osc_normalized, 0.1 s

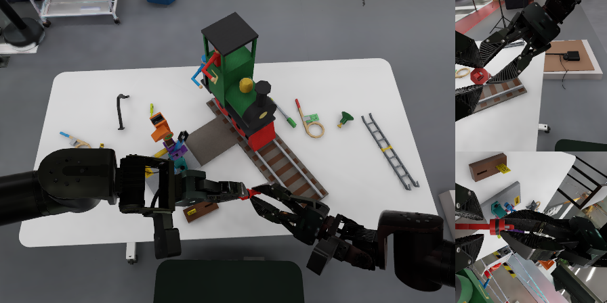R 339 -68 178, 51 83 -23, 70 -24 68, 20. L 332 -33 201, 10 -77 -63, -4 63 -78, 23. Camera 161 -12 856, 39 1 -92, 0 -100 -1

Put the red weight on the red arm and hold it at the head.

[-0.001, 0.002, 0.003, 0.000, 0.000, 0.000, 0.54, 0.000, 0.000, 0.000, 0.000, 0.000, 0.000, 1.00]
